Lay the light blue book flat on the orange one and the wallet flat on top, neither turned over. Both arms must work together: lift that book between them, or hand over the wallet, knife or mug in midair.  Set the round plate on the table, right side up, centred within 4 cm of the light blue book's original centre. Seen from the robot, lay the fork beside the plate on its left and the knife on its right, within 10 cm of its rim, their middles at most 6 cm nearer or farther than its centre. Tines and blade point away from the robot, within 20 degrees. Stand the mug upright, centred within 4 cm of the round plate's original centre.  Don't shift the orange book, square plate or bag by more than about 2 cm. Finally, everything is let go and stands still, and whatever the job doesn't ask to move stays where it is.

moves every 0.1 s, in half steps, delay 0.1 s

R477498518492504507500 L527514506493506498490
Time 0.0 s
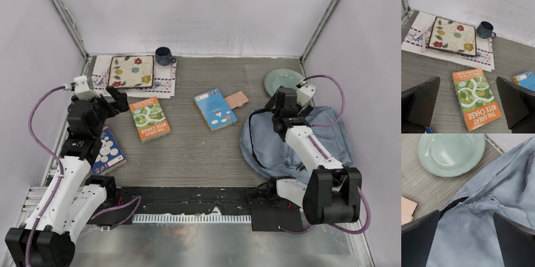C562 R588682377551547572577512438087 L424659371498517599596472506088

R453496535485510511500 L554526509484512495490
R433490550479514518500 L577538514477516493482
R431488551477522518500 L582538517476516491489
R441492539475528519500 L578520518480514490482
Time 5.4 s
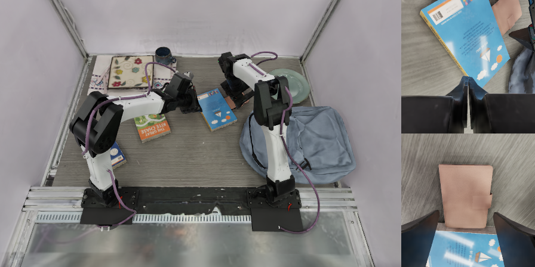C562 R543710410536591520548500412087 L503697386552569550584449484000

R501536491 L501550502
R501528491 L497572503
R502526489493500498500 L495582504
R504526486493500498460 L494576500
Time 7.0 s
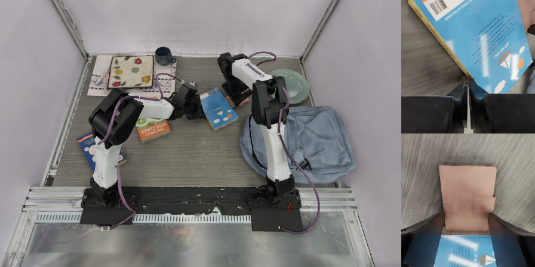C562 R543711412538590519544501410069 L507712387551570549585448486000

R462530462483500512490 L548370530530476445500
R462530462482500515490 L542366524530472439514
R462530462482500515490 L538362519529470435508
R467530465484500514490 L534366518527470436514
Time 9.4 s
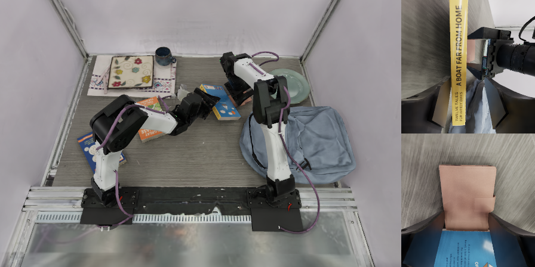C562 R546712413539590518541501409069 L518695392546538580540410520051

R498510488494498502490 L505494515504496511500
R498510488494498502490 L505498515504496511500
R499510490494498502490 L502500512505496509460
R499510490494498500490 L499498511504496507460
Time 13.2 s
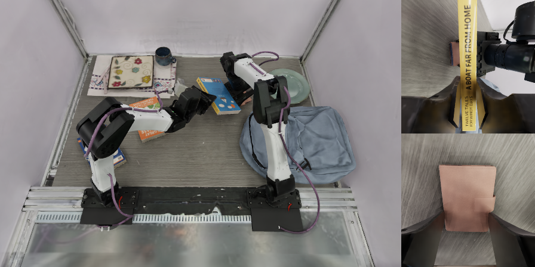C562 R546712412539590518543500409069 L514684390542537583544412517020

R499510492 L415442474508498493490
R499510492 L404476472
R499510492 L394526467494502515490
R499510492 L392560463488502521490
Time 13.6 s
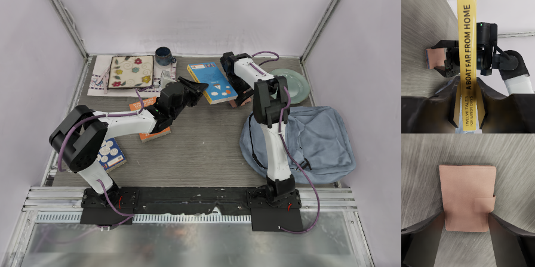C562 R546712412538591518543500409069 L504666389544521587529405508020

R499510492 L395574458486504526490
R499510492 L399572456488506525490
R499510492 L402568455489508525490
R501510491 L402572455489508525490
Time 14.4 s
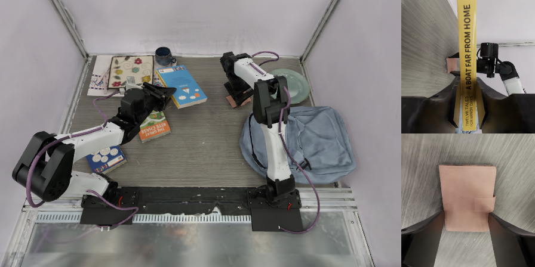C562 R546712412538591518542500409069 L474668385541521589529405509020

R502508493 L412594447483512525490
R502508493 L416594446482514523490
R500510494 L421592447482514523490
R502508493 L422598444480514522490
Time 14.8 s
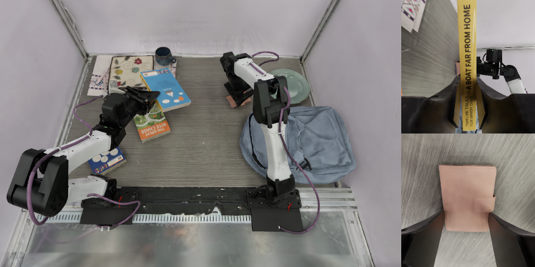C562 R546712412538591518542500409069 L459671382538521590531405508020

R502508493 L432604443477516520490
R502508493 L438608441477516518490
R482498504497492499490 L455612441474518515490
R463488517497482499490 L468612443473518513490
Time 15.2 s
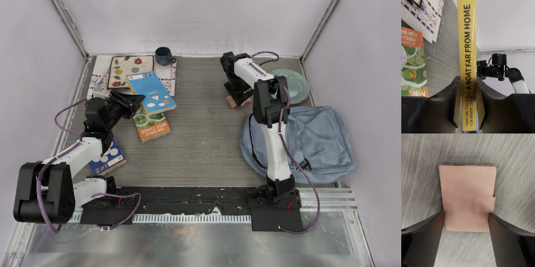C562 R546712412538591517542500409069 L445675380536521591535407508020

R448474522497474499490 L486610448474518511490
R433464527502466499490 L498610450474516511490
R429446522507464502490 L505614454472514510490
R434428518513464502490 L508618455471512508490
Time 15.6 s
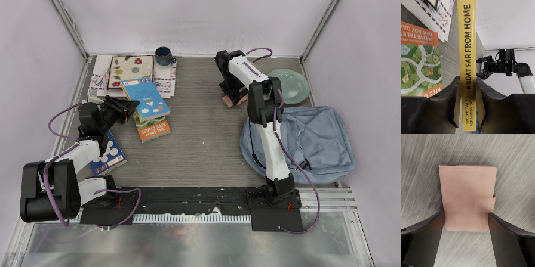C562 R539711412537592515551494414069 L440680378538524589537408509020

R448408516519466500490 L507616458471510508490
R463388521527470497490 L507614458471508508490
R470376525534470495490 L505596460471508514514
R470364529539468497490 L506576462473508520500
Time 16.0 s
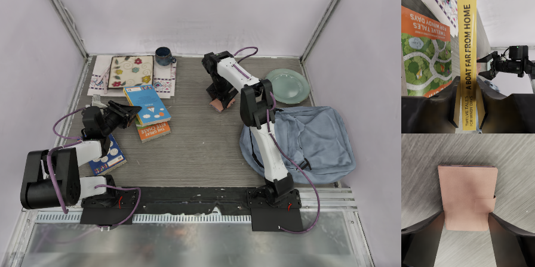C562 R525710405530595514568489427069 L440688377539528588537408513020

R467358528546464499490 L506566462471508527525
R463356523549460500490 L500568464468506530514
R460368520549458502490 L498580463461504534514
R452380527551454506490 L491598461453502537506
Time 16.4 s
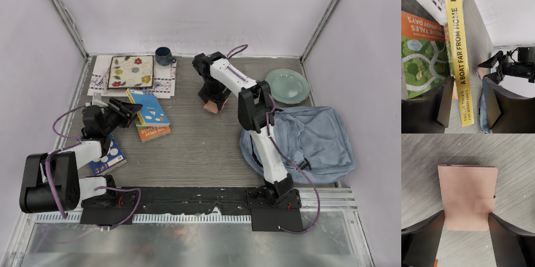C562 R517704397525595519582489443069 L441686377538528588543410510045

R446394529551452508490 L482616453448500539510
R443400530551452508490 L475622445446500540506
R440398533552452510490 L465620436449500536505
R433394538553454514490 L458612428452502533500
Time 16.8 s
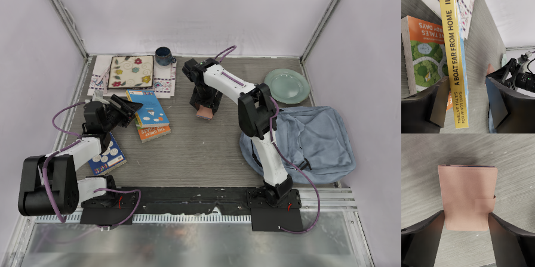C562 R508702387518595525594491468069 L439689378532538587553417516055

R429394541554454515490 L449598431456504532500
R428394542555456517490 L441590433457504529500
R423396545553456518490 L445576451461506534495
R419396549551458519490 L454566463464508536495
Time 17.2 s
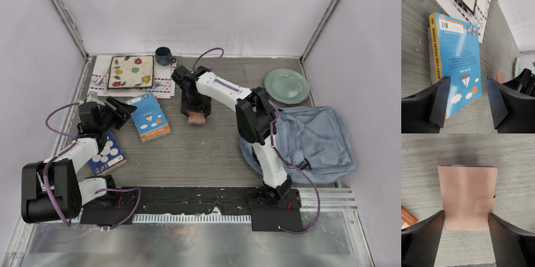C562 R497701380507595530600495495069 L431690377524543587561424521055

R412396553551460519490 L461558479465510541491
R409396556549462521490 L455556492465508546494
R401396563550464523490 L449566498464504548491
R396404567548464524490 L444572502462502549494
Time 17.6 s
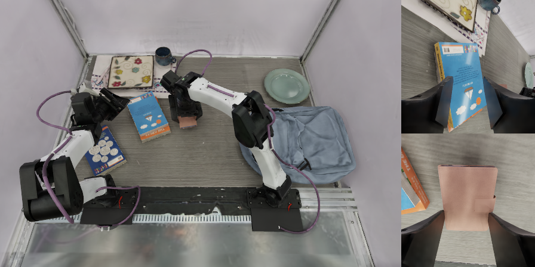C562 R486699374495594533598498521069 L424683383518541590573433516046

R396416567545464521490 L441584501461500547494
R397428565543466519490 L440592504463500546500
R396428561543466519490 L441600505462500545500
R397422558541466520490 L440602510466500543500
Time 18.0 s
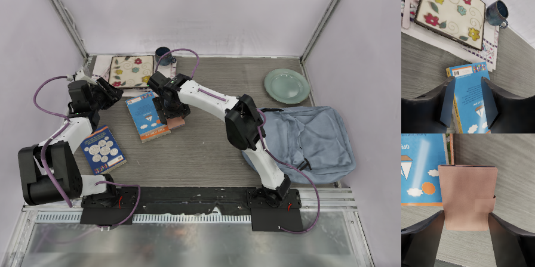C562 R473698372483593533590501543069 L417680392508541591583447517040

R395416557541464522490 L440598516469500540500
R397416556539464523490 L439594521471500539500
R429418558536478519490 L439594521473502539495
R459420560535492516490 L440594523473502539495
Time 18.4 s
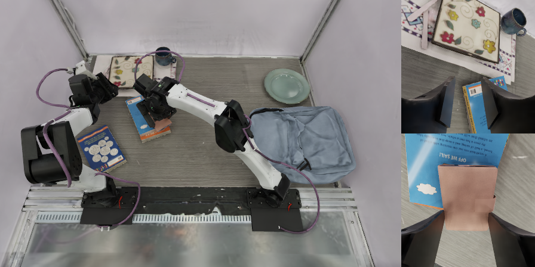C562 R459698370472591530578503563069 L409683401500541591590460518039

R484420565532504514490 L440594523473502539495
R492416570533510516490 L442596522473500539500
R487414574534514520490 L442596522473500539500
R485416575534514520490 L442596522473500539500
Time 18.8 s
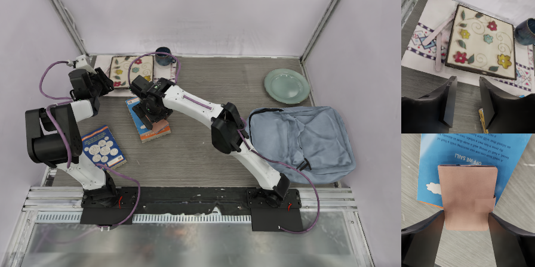C562 R457698368471592528573502568069 L402685412493537593595473518034

R483418569534514520490 L456594502470500529500
R484422565532512519490 L460592499469500527500
R491438554526512514490 L462592494469500526500
R496448539519508513490 L461594498469500526500
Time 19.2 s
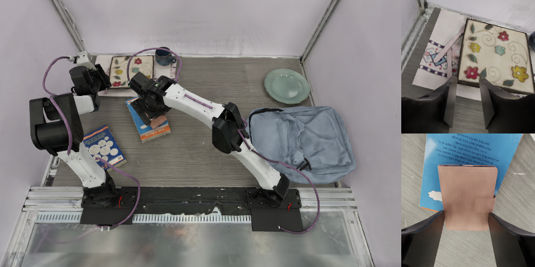C562 R455695373468588535575501566069 L396686419488532594597483518034

R495458523514506510490 L470600485465500520500
R494472508508502506490 L474602479463500517495
R497496499 L477600476463500515495
R499520492 L478598480463498515500
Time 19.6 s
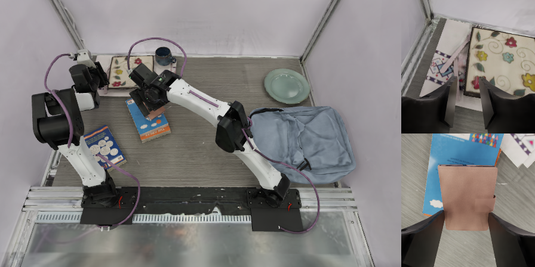C562 R455686378464582544577500563069 L392687424486528595598490518032

R501528489494498494490 L478600478463498515500
R501528491494498496490 L481604475462498513500
R502526493494500496490 L482604472461500511500
R504526494494500496490 L481604475461500511500
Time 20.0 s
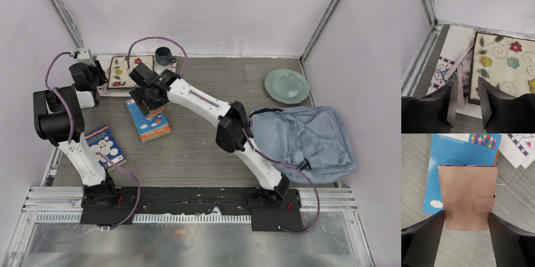C562 R455685378464582545577500563069 L390687427484526595598494518030

R502524493494500496490 L482602472461500511500
R502524495494500496490 L487602468461500509500
R502524493494498496490 L492602463458500508500
R502522495494498496490 L493602460458498506500
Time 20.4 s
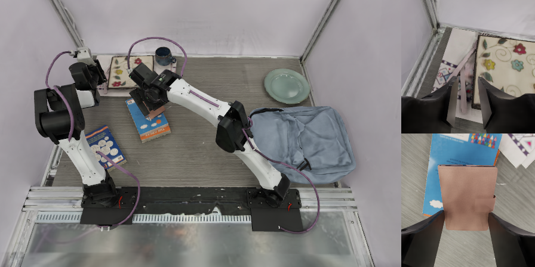C562 R455686378464582545577499563069 L388687429483524595598496518030

R502518495 L493602460460498505500
R502510495 L495604460459498503500
R501502497 L497602459459500503500
L499592460462500500500
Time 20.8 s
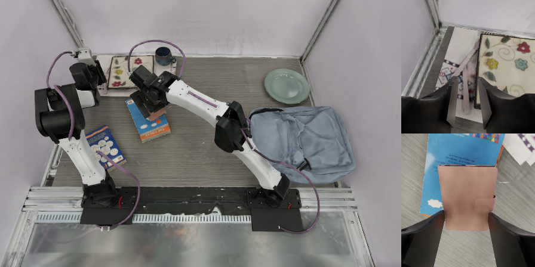C562 R455689377466584542577499564069 L387689429482526595598499519030

R500496500 L502578463466500499500
R498494501 L505564466471500495500
R498494501 L507554472477500493500
R499494503 L509546476481500494500
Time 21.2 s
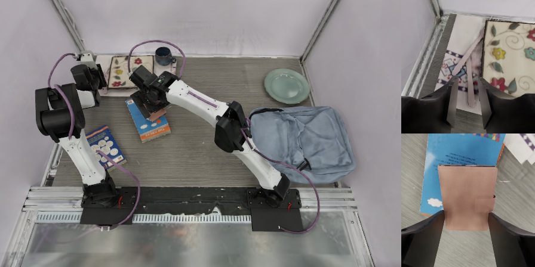C562 R455689377466584542577500564069 L386694427481533592598503519030

R499494503 L508534480485500494500
R499494503 L506522487492500496500
R498494501 L502508495
R498494501
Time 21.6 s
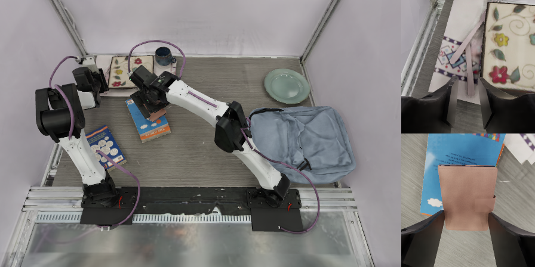C562 R455689377466584542577500564069 L387700423481541589598503519030

R498496501 L501494504
R499496503 L501494504
R499496503 L501494504
R498496501 L501494504
R498496501 L501494504
R498496501 L501494504
R499496503 L501494504
R498496501 L501494504
R498496501 L501494502
R498496501 L501496502
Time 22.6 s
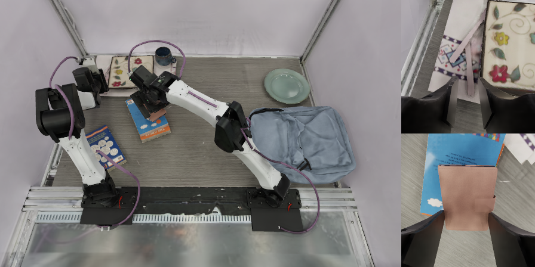C562 R455689377466584542577500564069 L387700423481541589598502519030

R499496503
R499496503
R499496503
hold
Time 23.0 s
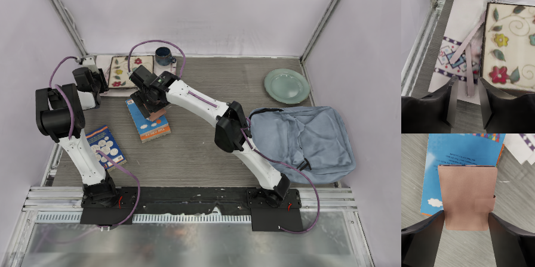C562 R455689377465584542577500564069 L387699424481540590598502519030

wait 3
R482512508505500502490 L498502507498512501500
R463524515508500506490 L496506514498524501500
R452536521509502508490 L494510521498536501500
R450548521511502507490 L493508528500544500500
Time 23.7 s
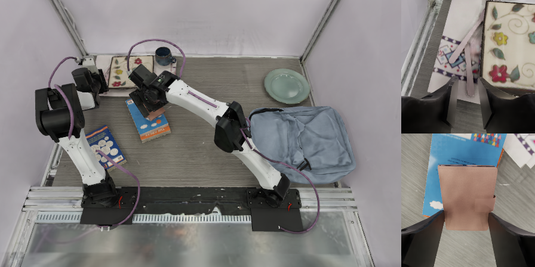C562 R453688378463582544577500564069 L387701423485541590599502516030

R462554513508502504490 L500510530503544501500
R475548508507502502490 L512514523503540503500
R486544507 L520522514501532504500
R494550506 L519524513503524503500
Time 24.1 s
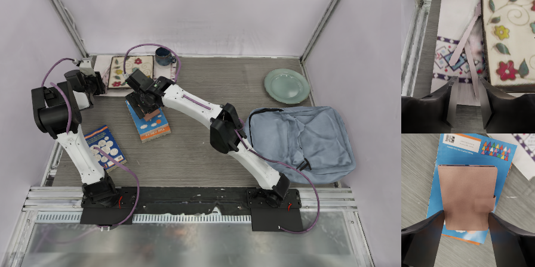C562 R448694380461580546577500564069 L385706425498542591600500502030

R497550503 L511514513506516504500
R497546503 L505510513508512504500
R497530503 L501510510508508504500
R497524503 L503516508506508504500
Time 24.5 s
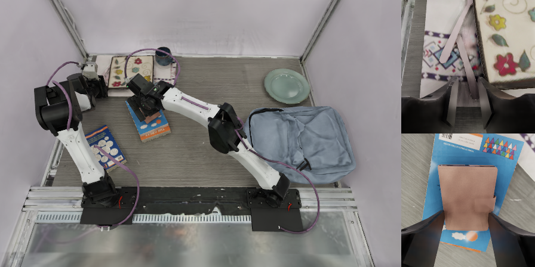C562 R448698380461580546577500564069 L386710426503543590600500497030

R498524501502502499519 L503522503505508502500
R500524500501502497519 L504530499501508502500
R500524500501502497518 L504528494498506501500
R502518499 L505528490496506499500
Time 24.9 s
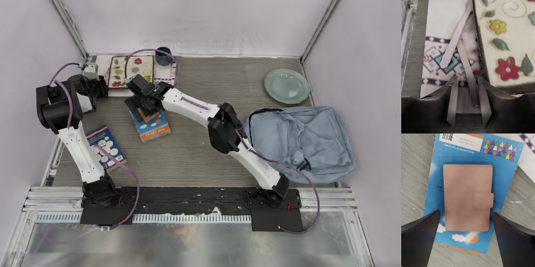C562 R447699381460579547577500564085 L386711428503538592600502496030

R506488498502502499500 L506528487494506500500
R509458497503502501500 L506526487491506499500
R513434495503500503500 L506526487491506499500
R518408496506502504500 L506524487491506499500
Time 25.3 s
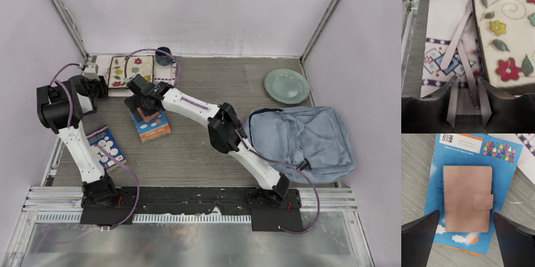C562 R447699381460579547577500564086 L386711428503537593600502496030

R532392500507502502500 L506524487491506499470
R543382502509504501500 L506524487491506499470
R566394507509506495500 L504522488491504499480
R581416508509506489500 L504520488491504499488
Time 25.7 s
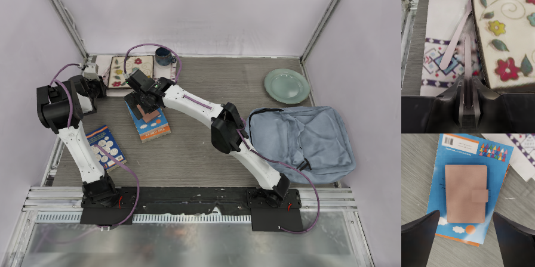C562 R448691381460578548577500564086 L386711428503537593600502496012

R602446514506508479500 L501506491491504499488
R620474516505510471500 L498490494491504499488
R626490516504510467500 L496474495491504499490
R625494514503510465500 L492456496491502499490
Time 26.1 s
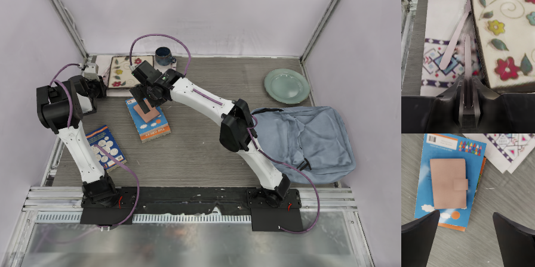C562 R459684383467579552579493561086 L386711428504537593600502494012

R623488513504510467500 L492434494491502499490
R619480514506510468500 L492414494
R623480513506510468500 L494394494
R625480512506510468500 L494374496505502502490
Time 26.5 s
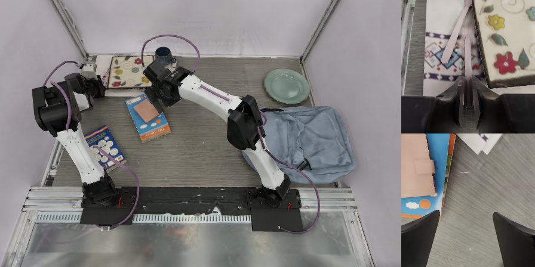C562 R474686385481582554580481557086 L386709425505544590600500494012

R625480512506508468500 L496384506510502503490
R625482512505508466500 L496404512512502504490
R624482511505508466500 L497430516512504504490
R623484509505510466500 L496448514510504503490
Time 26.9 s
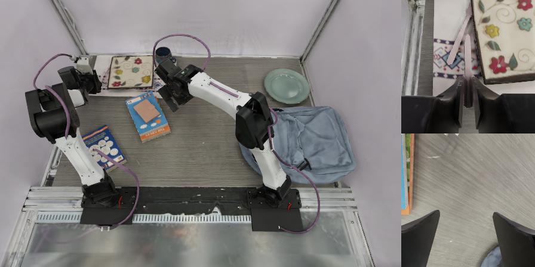C562 R489686388494583556579470553086 L385700423505544590600500495012

R625486508503510465500 L496448514510504503490
R625484508503510465500 L495446516512504504490
R626484510503510465500 L495448516512502504490
R627484505503510465500 L496452514512502504490
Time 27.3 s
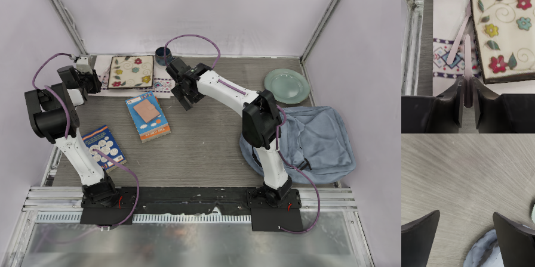C562 R503687391507582557577459549086 L385699423505544589600499494012

R625484506505508465500 L499466509508502504490
R623482507505508465500 L499484504
R620482510505508465500
R616482513507510466500 L501510497
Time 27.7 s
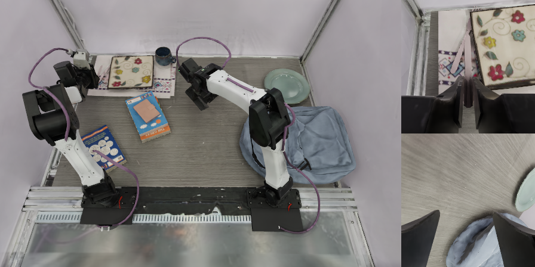C562 R519688393522580556572448546086 L385692425506540592600502493012

R615486516508510468500 L501510497
R615488514508508468500 L501510497
R612492519508508468493 L501510497
R608494520508508468493 L501510497
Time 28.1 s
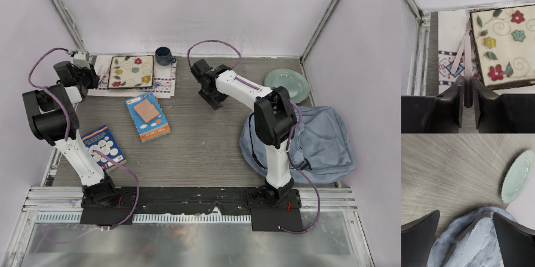C562 R534690395535576556566438543086 L385692425506540592600502493012

R604498526509508470485 L501510497
R602504527507508470490 L501510497
R600508527507508470483 L499510498
R599512530506508468489 L499510498
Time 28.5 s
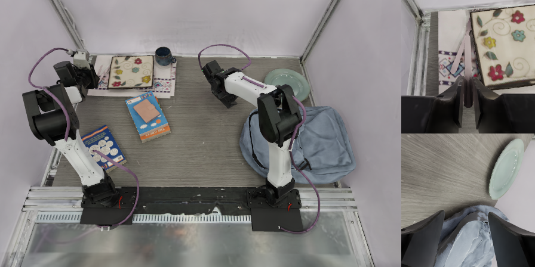C562 R548693399545570555560430539070 L385692425506540592600502493012

R596520528506506468482 L501508497
R596528528504506467489 L501508497
R570526519501506472493 L499508498
R565530518500506475490 L499508498
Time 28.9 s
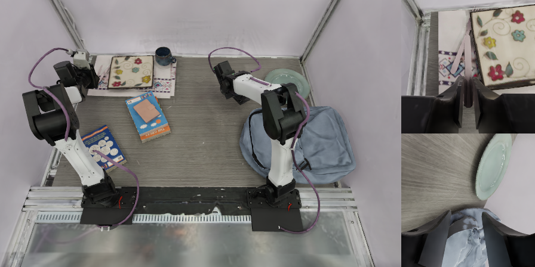C562 R561695404554562556553423535051 L385692425506540592600502493012

R558528516498506475490 L499508498
R561530513499506477492 L499508498
R553526505497506480500 L499508498
R551524500495506480490 L499506498
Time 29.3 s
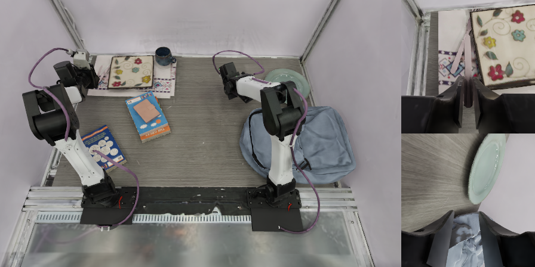C562 R568698408559557557548419532041 L385692425506540591600502493012

R542520498496504482490 L499506498
R540520499497504484493 L499506498
R539524495495506485500 L499506498
R538524493493506486500 L500506500
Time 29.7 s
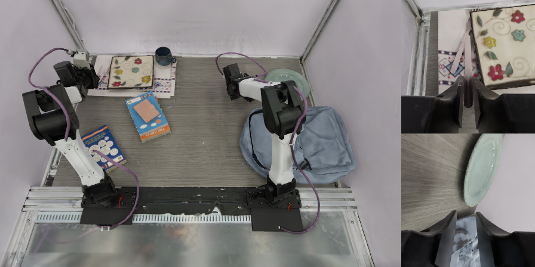C562 R572700410562554557545416531032 L385692425506540591600502493012

R535522492493506486500 L499506498
R533522493493506486500 L500506500
R535522492493506486500 L499504498
R530520490494506487500 L500504500
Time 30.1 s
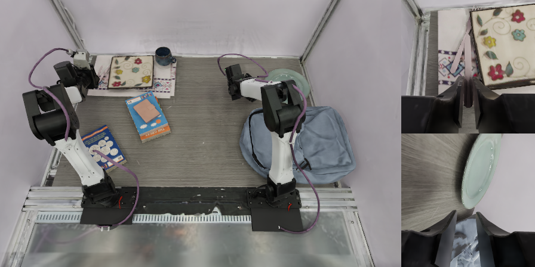C562 R575701412564552556543415531032 L385693425506540591600502493012

R525518487494504489500
R520516485494504489500
R518514483493504492500
R518514483493504492500
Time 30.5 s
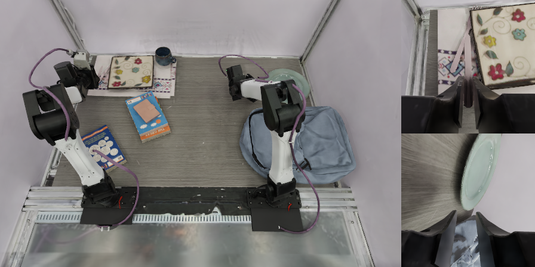C562 R576702412565551556541414530032 L385693425506541591600502493012

R518514483493504492500
R516512484493504492500
R513510489494504494500
R506506494
